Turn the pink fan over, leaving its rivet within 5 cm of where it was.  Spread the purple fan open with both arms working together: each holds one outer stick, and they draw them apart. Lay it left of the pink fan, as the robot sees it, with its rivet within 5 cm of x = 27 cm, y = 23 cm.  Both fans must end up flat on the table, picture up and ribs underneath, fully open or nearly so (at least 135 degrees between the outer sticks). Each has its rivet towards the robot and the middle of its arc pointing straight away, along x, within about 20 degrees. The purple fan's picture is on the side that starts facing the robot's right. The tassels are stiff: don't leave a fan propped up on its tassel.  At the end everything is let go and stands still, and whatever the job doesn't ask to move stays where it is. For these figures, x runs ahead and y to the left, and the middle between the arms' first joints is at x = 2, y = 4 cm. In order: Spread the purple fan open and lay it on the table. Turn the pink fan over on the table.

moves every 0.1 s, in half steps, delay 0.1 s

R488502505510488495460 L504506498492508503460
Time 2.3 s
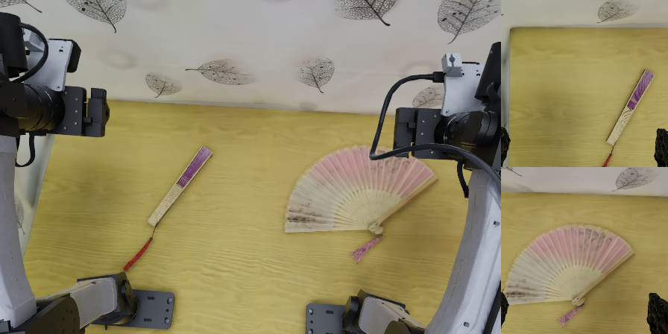C569 R566645320505589545600498494094 L430646330505589545600500490094

R474502508517474489460 L506512496486514505460
R465500511527464486460 L513526489480520507476
R457486515537456483473 L523534480477524510495
R457478519541452483483 L532544470477526510500
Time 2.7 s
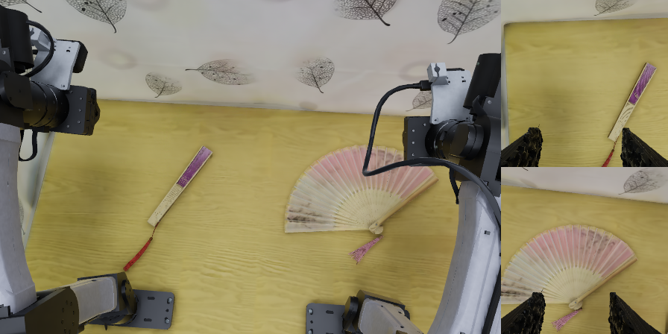C569 R563648320503587549600495503038 L431649331506591540599500485052

R458478523543452483500 L532562464475526510500
R456480527543452483500 L533580458471524510500
R456480527543452483500 L533578460475524512500
R466476524535462487500 L522548472487518509500
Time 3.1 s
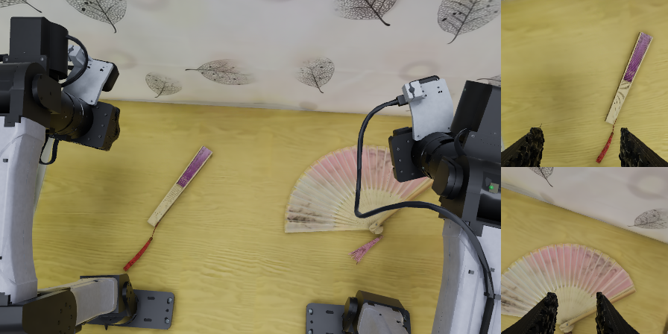C569 R557649321497578562596486523028 L437660327507596526596500473051

R465472522535464489500 L521544479493516509500
R464474523535462489500 L523548480495516508500
R465480516531466490500 L523544480494516506500
R463476515535464489500 L523550480494514506500
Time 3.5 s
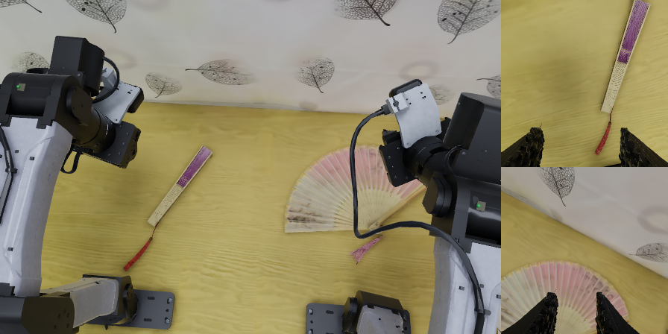C569 R554649323490571570591478535028 L441670323506599516593500464051

R461474515537462489500 L523554484494514506500
R465476513533466490500 L521550482494514506500
R465474515535464489500 L521554484494512506500
R463474517539462489500 L521560486492512507500
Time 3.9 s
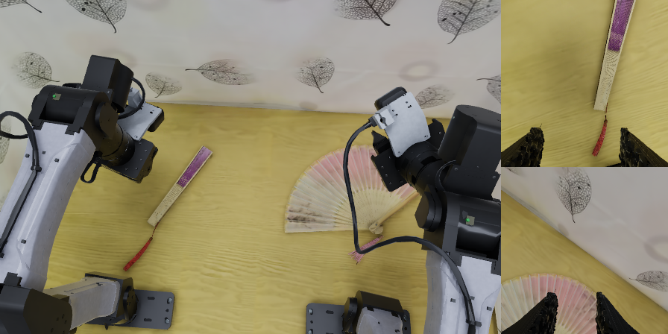C569 R550649325482563576584469545028 L445680320505599510590500456051

R467476512535466491500 L519554487492512507500
R465472511537464489500 L519560487490512507500
R465468513541462489500 L517570489488512507500
R471472510535468491500 L513562489488510507500
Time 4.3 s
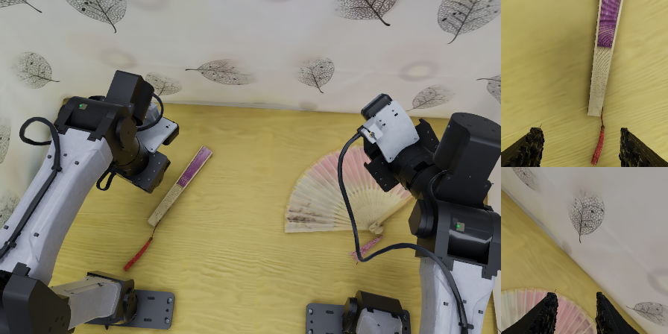C569 R545650326472554579575461553028 L449689318503600506587500450051

R470472508535468491500 L511558491490508507500
R472470506535470491500 L510550495496506504500
R472474504535470491500 L507552491496504504500
R478474502530476492500 L503542492494502504500
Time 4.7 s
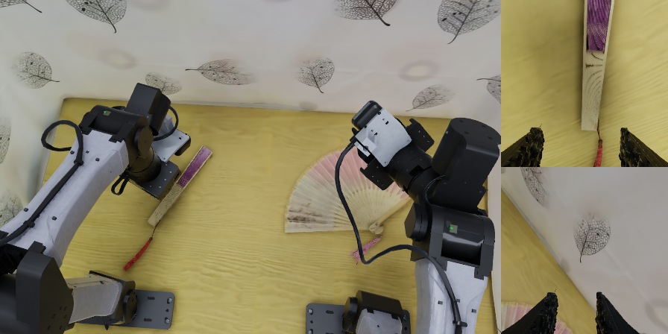C569 R541650327463546581566452558028 L452698317502600502584499446051

R480472503528478492500 L504534496
R482474501526480494500 L502530496
R484478501524482494500 L499530492
R486482499522484494500 L497528490
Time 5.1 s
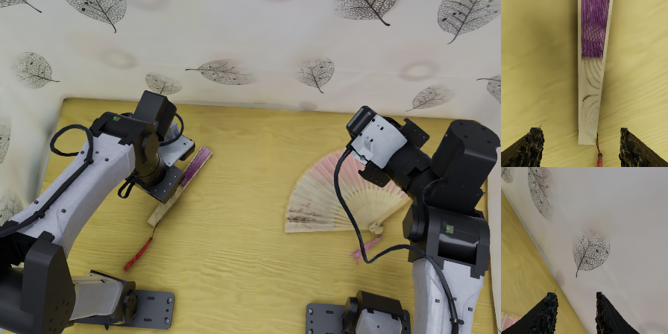C569 R539649328457540581559445559028 L452703317502600502584499445051

R486480499520486495500 L499524492
R486482497520486497500 L499524492
R486482497518486497500 L499524490
R488484497516488497500 L497522488496500504500
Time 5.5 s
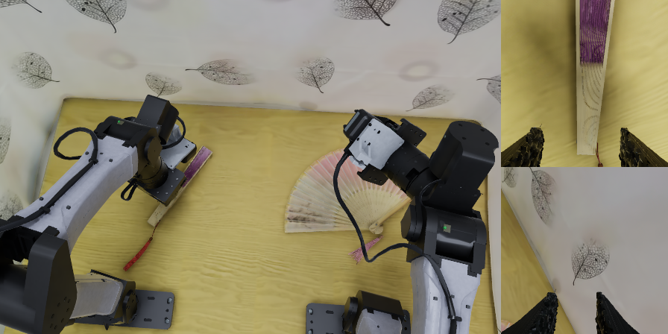C569 R537648329453536580555441559028 L453706317502600502584499445051

R492482497514490497500 L497516488496500504500
R494484496512492499500 L495510490496498504500
R496488496510494499500 L495506490494498504500
R496490496508496499500 L495506488494498504500
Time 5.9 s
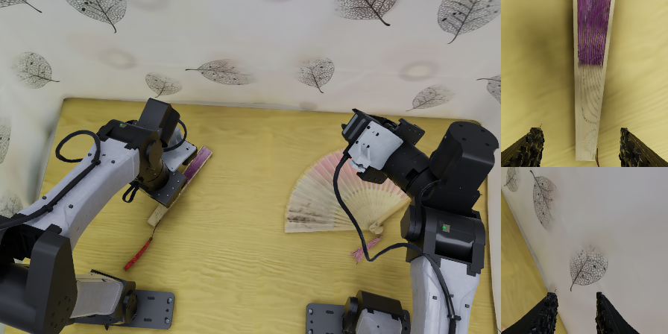C569 R537647329451534580552438558028 L453708317502600502583500445051

R496490496506496500500 L495506488494498504500
R498490496 L495504490494500504500
R498494498 L495504490
L495502490
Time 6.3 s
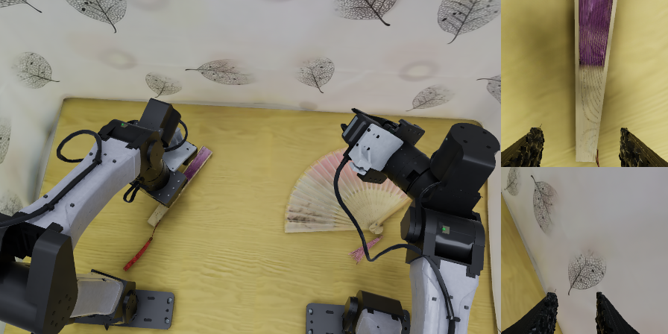C569 R536646328449532580551437558028 L453708317501600502584500445051

L497500490
L497500490
L497500490
L497500492
L498500494
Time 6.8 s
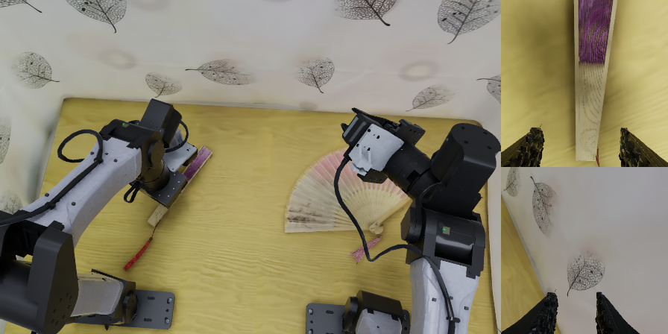C569 R536646328449531580551436557028 L453709316500600501584500445051

L500500496
hold
hold
hold
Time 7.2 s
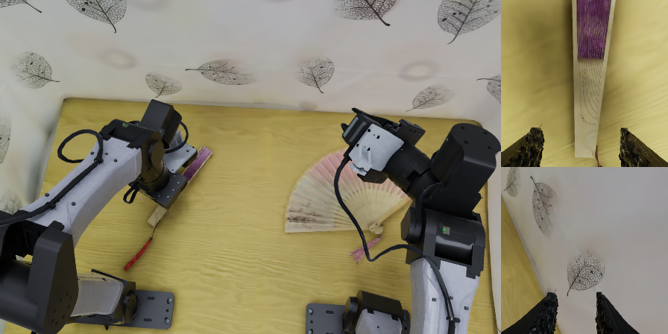C569 R536646328449531580551436557028 L452709316500600500584500445051

hold
L502516500
L502530498502502500500
L504538500
L507534512506504498500
L512526523510504495500
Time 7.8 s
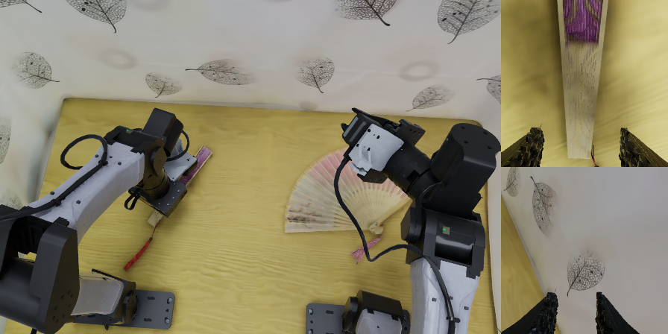C569 R536646328449531580551436557028 L452713312498600495583499445051

L512516527512502495500
L510514525512502495500
L510514523510502495500
L510518521510504495500
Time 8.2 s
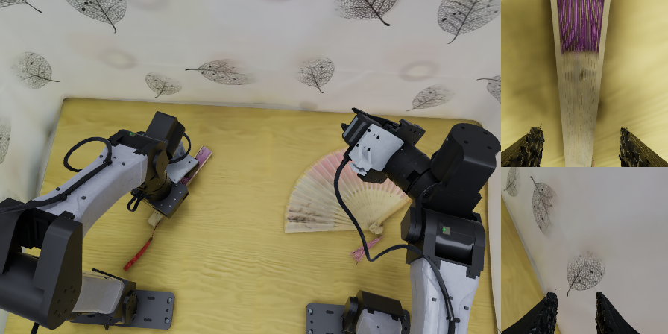C569 R536646328449531580551436557028 L452715312499600496583499444051

L510520521508504495500
L510516521510504495500
L510510523510502495500
L508506522510502495500
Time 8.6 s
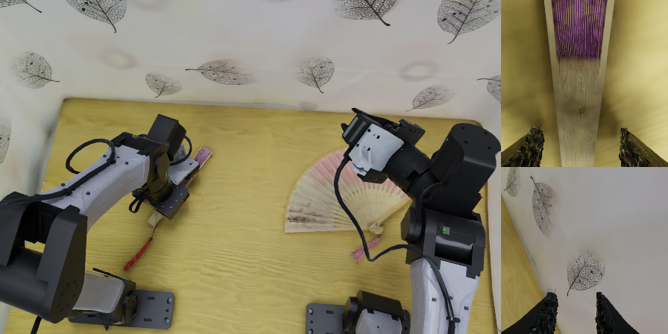C569 R536646328449531580551436557028 L452718312499600496583499444051

L508502522510502495500
L507502520508504497500
L507502518508504497500
L507502518508504497500
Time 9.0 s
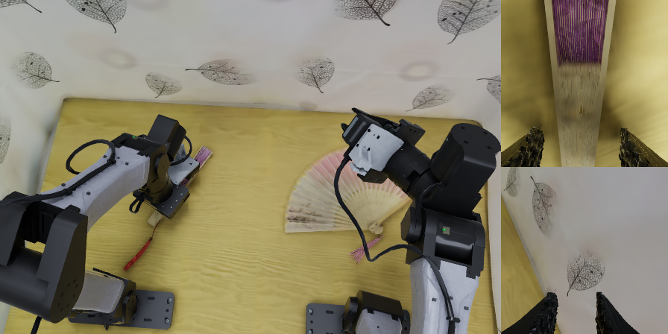C569 R536646328449531580551436557028 L452719313499600497583499444051

L505502516508502497500
L505502512
L502500506
hold
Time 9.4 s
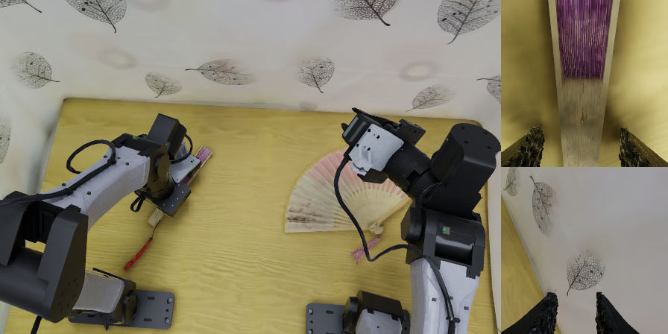C569 R536646328449531580551436557028 L453719315500600500583500444051

hold
L500500500500502500460
L500500500498500500460
L500500500498500500470
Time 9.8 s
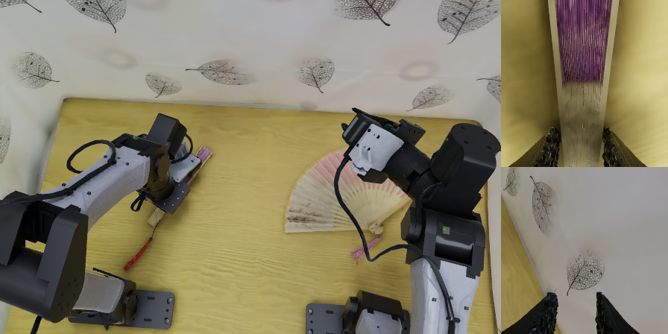C569 R536646328449531580551436557028 L453719315500600501582500443026

L500500500498500500479
L500500500500500500479
L500500500500500500479
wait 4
R498502498510490497500 L506472498
R496506496520480493500 L512446495
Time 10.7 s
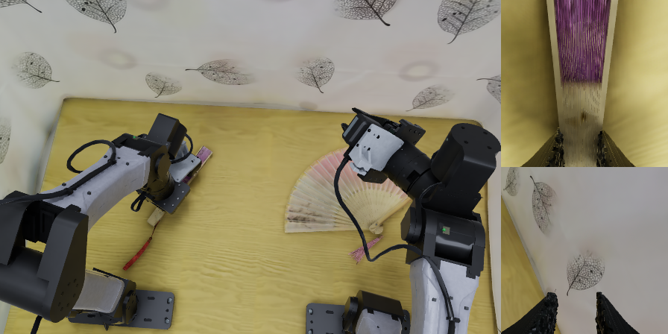C569 R536646328449531580551436557028 L453719315500600501582500443022

R489514493529470490500 L528422492500496498490
R481518489533464490500 L537402491502488498490
R479508491530468492500 L529416490502486496490
R475504490531466492500 L533420482500480496490
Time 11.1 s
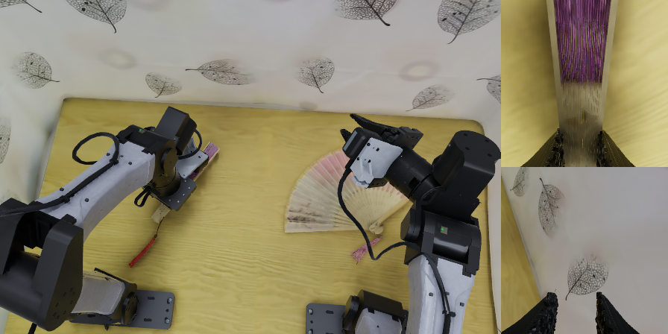C569 R536650327443527578543429556028 L458711315500600501581500441022

R473510488533466492500 L536422473498476496490
R477518488530470492500 L540426477500478496490
R475524486530470492500 L547420479502476494490
R473522486531468492500 L548418477502474494490
